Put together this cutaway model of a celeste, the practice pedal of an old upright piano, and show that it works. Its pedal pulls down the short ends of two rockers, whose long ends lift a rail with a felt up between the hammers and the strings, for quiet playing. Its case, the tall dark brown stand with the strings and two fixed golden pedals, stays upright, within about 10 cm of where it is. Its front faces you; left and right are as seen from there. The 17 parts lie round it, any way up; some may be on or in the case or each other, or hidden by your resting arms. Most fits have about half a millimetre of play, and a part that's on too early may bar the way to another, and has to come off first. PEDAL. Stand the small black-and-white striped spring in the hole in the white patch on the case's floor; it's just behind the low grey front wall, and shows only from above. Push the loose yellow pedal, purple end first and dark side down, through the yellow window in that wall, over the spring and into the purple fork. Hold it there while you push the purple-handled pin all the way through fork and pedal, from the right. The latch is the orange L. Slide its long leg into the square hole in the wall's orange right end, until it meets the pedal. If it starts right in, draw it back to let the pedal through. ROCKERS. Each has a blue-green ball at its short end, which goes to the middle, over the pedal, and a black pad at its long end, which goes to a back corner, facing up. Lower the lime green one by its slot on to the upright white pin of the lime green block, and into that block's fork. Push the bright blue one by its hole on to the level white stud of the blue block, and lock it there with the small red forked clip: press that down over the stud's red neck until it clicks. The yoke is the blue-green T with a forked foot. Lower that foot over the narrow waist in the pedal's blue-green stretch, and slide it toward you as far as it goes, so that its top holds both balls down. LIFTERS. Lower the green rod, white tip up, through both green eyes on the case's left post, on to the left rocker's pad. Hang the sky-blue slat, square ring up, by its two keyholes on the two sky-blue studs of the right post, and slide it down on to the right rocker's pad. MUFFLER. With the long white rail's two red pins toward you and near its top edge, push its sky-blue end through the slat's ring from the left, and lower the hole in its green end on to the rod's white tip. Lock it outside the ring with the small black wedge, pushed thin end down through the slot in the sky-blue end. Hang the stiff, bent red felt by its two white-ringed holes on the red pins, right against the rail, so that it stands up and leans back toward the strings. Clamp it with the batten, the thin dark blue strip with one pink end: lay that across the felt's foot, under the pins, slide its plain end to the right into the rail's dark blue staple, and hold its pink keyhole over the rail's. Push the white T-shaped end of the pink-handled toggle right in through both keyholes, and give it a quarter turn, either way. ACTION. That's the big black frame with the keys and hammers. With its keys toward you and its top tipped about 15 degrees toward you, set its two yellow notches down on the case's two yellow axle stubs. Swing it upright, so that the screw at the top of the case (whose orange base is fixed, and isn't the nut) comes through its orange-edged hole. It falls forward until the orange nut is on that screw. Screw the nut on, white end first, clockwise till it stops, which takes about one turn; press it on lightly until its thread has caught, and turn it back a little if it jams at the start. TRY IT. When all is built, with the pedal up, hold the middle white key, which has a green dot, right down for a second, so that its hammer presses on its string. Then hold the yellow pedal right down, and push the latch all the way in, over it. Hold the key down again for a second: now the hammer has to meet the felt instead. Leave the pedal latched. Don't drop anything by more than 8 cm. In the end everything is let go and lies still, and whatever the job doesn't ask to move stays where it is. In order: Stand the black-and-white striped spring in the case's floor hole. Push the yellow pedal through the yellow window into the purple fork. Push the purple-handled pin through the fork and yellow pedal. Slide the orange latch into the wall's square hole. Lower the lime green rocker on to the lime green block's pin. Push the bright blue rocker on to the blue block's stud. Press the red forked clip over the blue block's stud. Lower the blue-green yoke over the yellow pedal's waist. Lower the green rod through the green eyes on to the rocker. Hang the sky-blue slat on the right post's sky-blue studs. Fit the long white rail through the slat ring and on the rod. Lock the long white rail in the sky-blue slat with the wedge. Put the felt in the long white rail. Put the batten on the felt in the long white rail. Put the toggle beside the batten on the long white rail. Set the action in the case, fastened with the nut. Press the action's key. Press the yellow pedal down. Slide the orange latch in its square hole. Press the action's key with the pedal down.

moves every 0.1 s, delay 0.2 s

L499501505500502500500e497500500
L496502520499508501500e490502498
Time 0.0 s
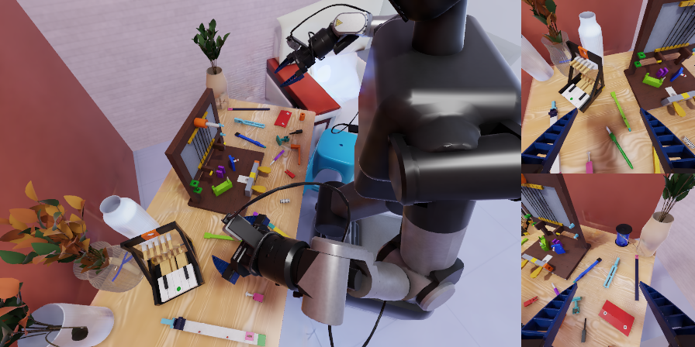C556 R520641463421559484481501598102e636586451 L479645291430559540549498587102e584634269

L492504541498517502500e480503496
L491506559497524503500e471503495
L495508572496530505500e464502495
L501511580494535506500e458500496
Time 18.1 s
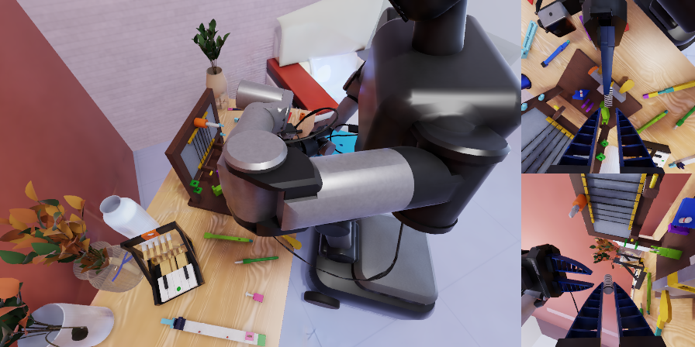C556 R502661367416477452471595506015e598630430 L499652363493598518545519413024e500569287

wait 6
L501500499500498500500e500501498
L503501495502493498500e501505491
L507502490504487496500e502511482
L509503485505480494500e504515475
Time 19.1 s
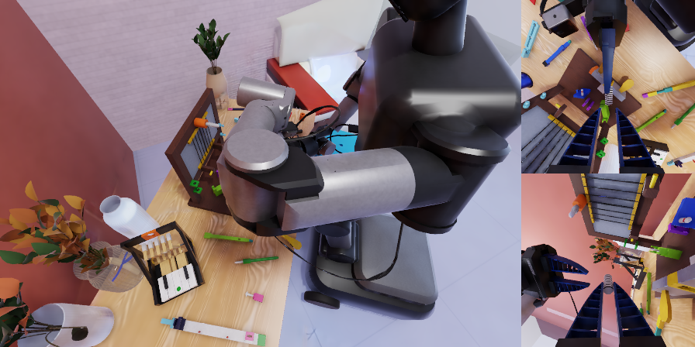C556 R502661367416477452471595506015e598630430 L499651362493598518547520414024e500568285

L511502482505477493500e506516471
L510501480505476493500e508516470
L509501480505477494500e510515470
L507501481504479495500e510512473
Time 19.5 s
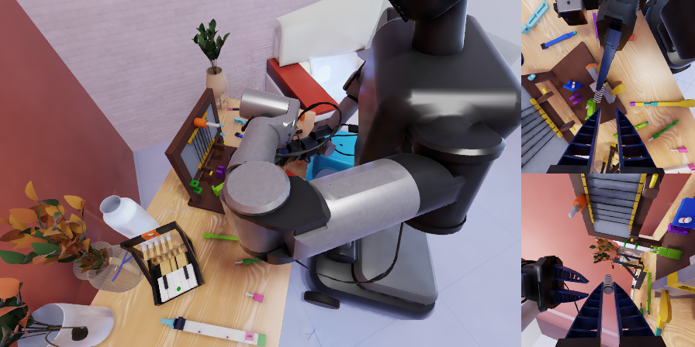C556 R502661367416477452471595506015e598630430 L502651357495597523568520430024e501573277

L506501484503483496500e509509479
L503500490502489498500e506506487
L502500495501496499500e503503494
L501500499
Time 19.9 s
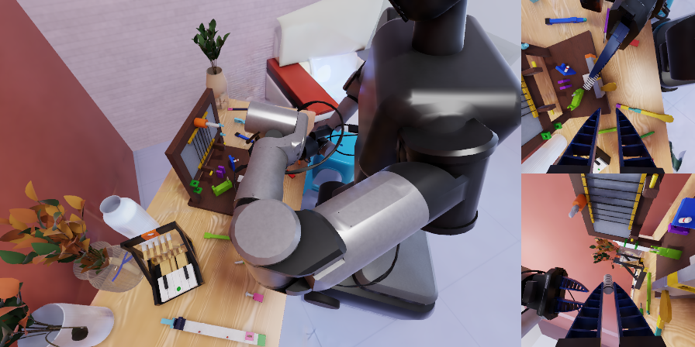C556 R502661367416477452471595506015e598630430 L505651350494596527587518455024e505577267

hold
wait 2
L501503499500498499500e500502500
L501507495499495498500e501504499
L502513490498490497500e502507497
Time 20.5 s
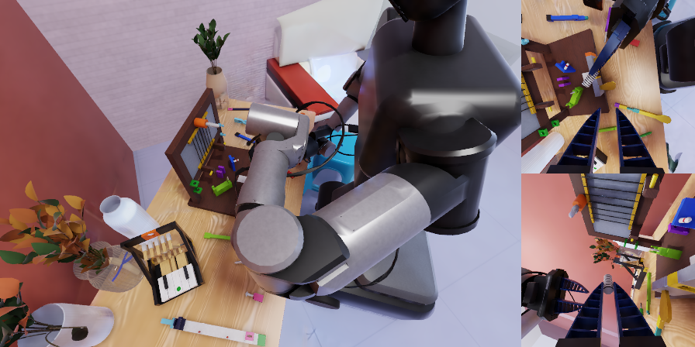C556 R502661367416477452471595506015e598630430 L505651348494596528589518459024e506578265

L504520483496485495500e504511495
L507525478495482493500e506514492
L509529475495479493500e508516490
L511532471494476493500e510517489
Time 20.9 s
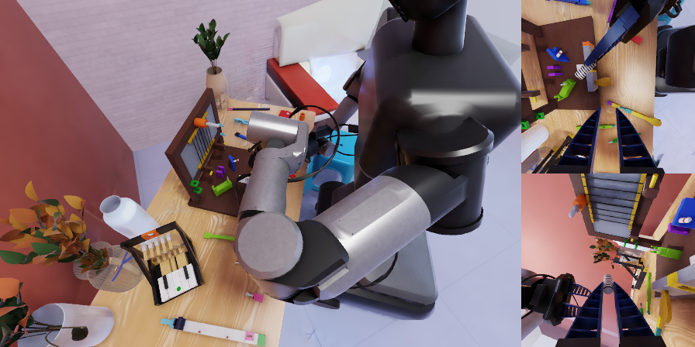C556 R502661367416477452471595506015e598630430 L506657344495597524596512474024e507581263

L515533467493474492500e511518487
L518533465493472492500e513518487
L521533464492472492500e514518486
L523532463491473493500e515518487
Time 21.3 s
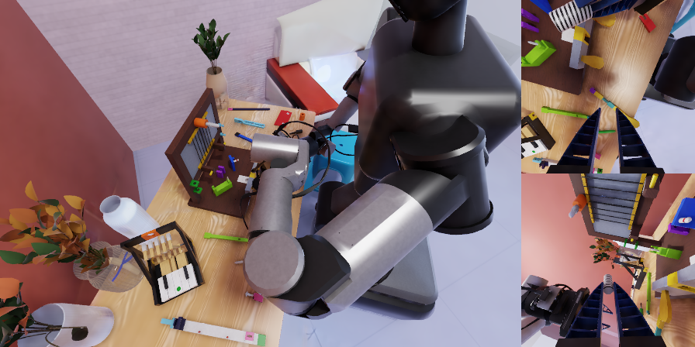C556 R502661367416477452471595506015e598630430 L511669333498599515599501510024e511588259

L524530464491473494500e515517487
L526528465491474495500e516515487
L526524467492476495500e515513488
L525521470492479496500e515511489
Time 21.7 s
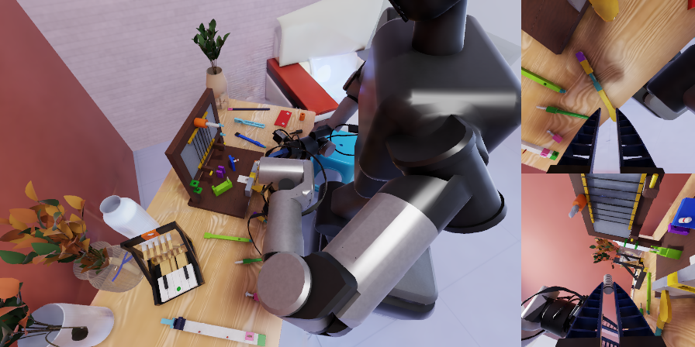C556 R502661367416477452471595506015e598630430 L519681318503600503587496549024e517595254

L522517473492482497500e513509491
L520513479494485498500e511507493
L515509485496489498500e508505494
L509506490497494499500e505503497
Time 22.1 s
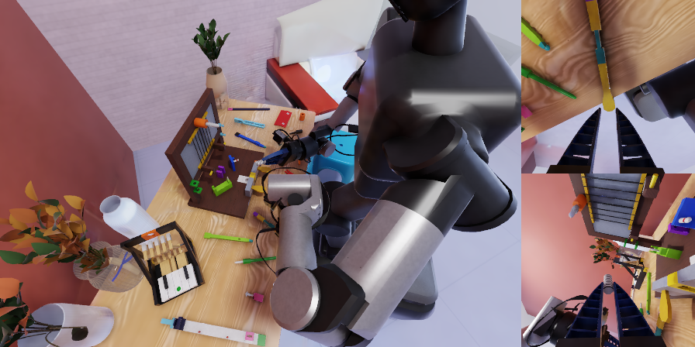C556 R502661367416477452471595506015e598630430 L528689307508600494568499573024e522599250

L503503495498497500500e502502499
L501501498
hold
hold
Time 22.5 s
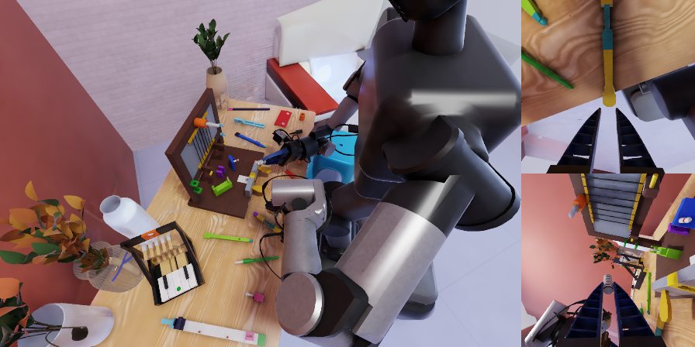C556 R502661367416477452471595506015e598630431 L531690304510599492562500578024e524600249

hold
R495502502502499498490
R490505505503498496490
R487504507503497496490
R487505507503497496490
R487505507503497496490
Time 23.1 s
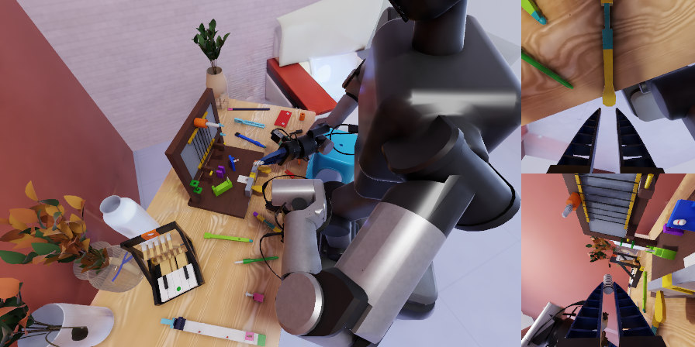C556 R500663368416482449474596508015e597629433 L531691304510599492562501579024e524601249

R490504505503498496490
R490504503505497495490
R489506502506496492490
R487506503507496492490
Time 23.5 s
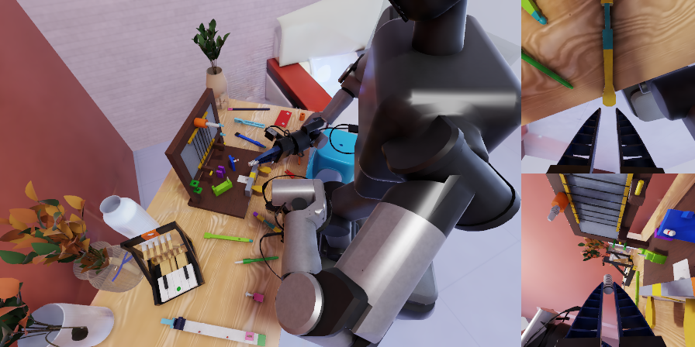C556 R495666370417491445480597513015e593626437 L531691304510599492562501579024e524601249

R489506500508496490490
R489507498510495489490
R492501498506496493490
R492501498507496493490
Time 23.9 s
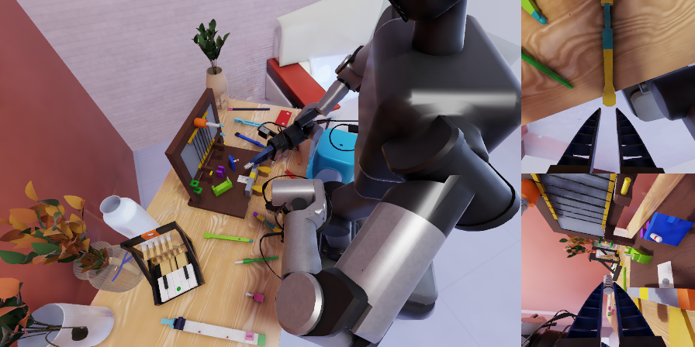C556 R491670370420510440494597524015e590621443 L531691304510599492562501579024e524601249

R493508498510495489490
R491505499512495489490
R491505498512495489490
R492504498512494489490
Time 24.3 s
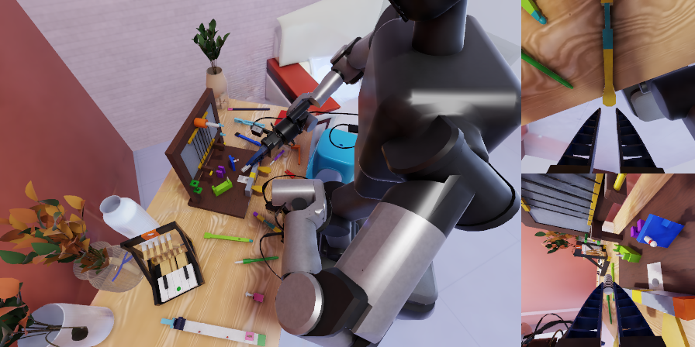C556 R488673370426526438504594534015e585617448 L531691304510599492562501579024e524601249

R491504499513493489490
R491504499513494489490
R492504499513494490490
R494504499513493490490
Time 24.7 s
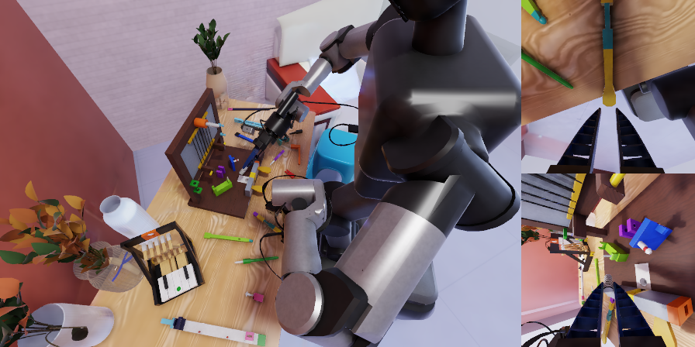C556 R484677370439552441518583553015e570606452 L531691304510599492562501579024e524601249

R493505501514493490490
R493505503515494490490
R494505501515494490490
R496505500514494490490
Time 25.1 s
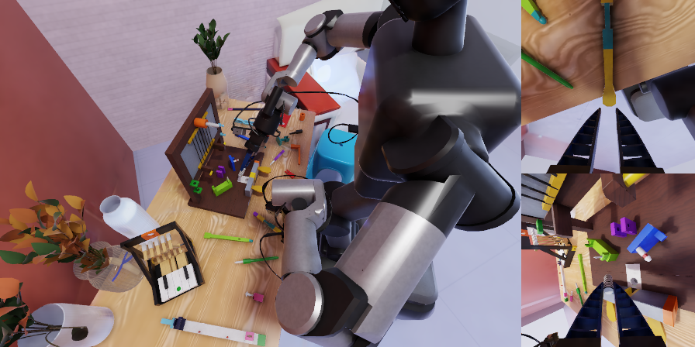C556 R483680370454572448526567569015e553593450 L531691304510599492562501579024e524601249

R496505500514495490490
R498505500514495491490
R499504499513495492490
R499503499509497494490
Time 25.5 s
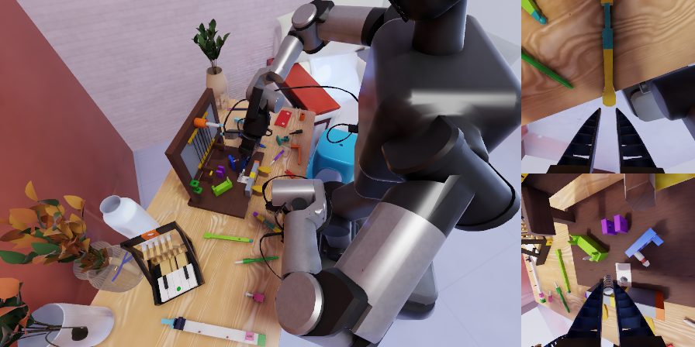C556 R482683371470587461529547583015e540584441 L531691304510599492562501579024e524601249

R499502499507498496490
R502504501508498495490
R503504499509497494490
R501502499506498496490
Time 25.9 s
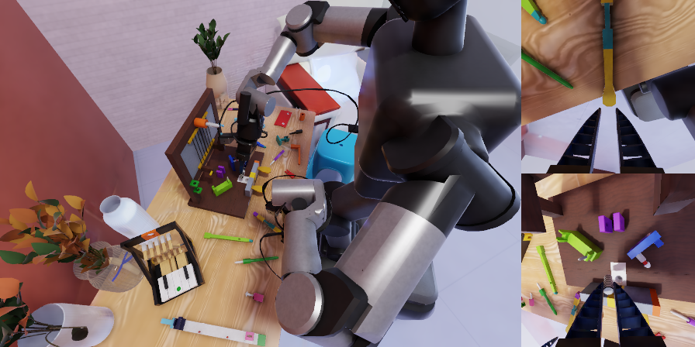C556 R483685371480594473529532590015e534582433 L531691304510599492562501579024e524601249

R501502499506499496490
R503504501508499495490
R502503498509497494490
R501502499507498496490
